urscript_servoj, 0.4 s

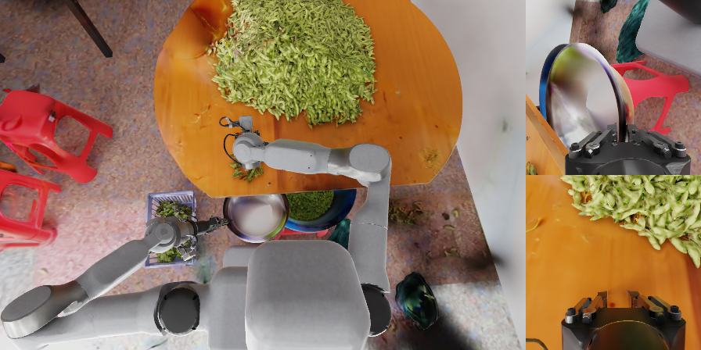R joints -151 -80 106 84 141 -11 64, 604 98 12, 56 9 -82, 15 -99 0, 27. L joints 141 -6 -65 -129 44 -19 10, 267 161 -59, 29 -64 -71, -32 63 -70, 11. Camera 72 15 1117, 31 2 -95, 1 -100 -1
servoj([-2.6366, -1.3934, 1.8423, 1.4647, 2.4541, -0.1965, 1.1106]) # right
rq_move(177) # right
servoj([2.4538, -0.1068, -1.1412, -2.2559, 0.7596, -0.3311, 0.1793]) # left
rq_move(222) # left

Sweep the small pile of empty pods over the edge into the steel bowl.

servoj([-2.6330, -1.3525, 1.8398, 1.6145, 2.4603, -0.1128, 1.1795]) # right
rq_move(180) # right
rq_move(255) # left
